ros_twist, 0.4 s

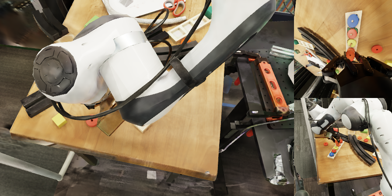R 624 96 66, -9 -42 -91, 70 62 -36, 37. Camera 525 410 634, 1 -45 -89, -100 -1 0

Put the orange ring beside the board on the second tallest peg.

twist: {linear: {x: 0.002, y: -0.018, z: -0.005}, angular: {x: 0.00, y: 0.00, z: -0.01}}
gripper: {position: 0.000}
